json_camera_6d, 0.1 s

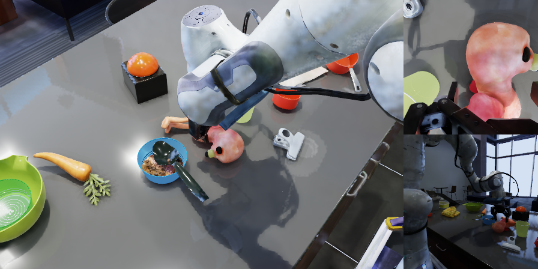R 42 -11 939, 13 57 81, -74 60 -31, 84. Camera 760, 0 -67 -74
{"arm": {"position": [0.042, -0.011, 0.939], "rotation": [0.664, 0.559, -0.497, -0.737, 0.601, -0.309], "gripper": 0.084}}

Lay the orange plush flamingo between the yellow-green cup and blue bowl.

{"arm": {"position": [0.035, -0.046, 0.890], "rotation": [0.668, 0.559, -0.492, -0.734, 0.603, -0.312], "gripper": 0.084}}
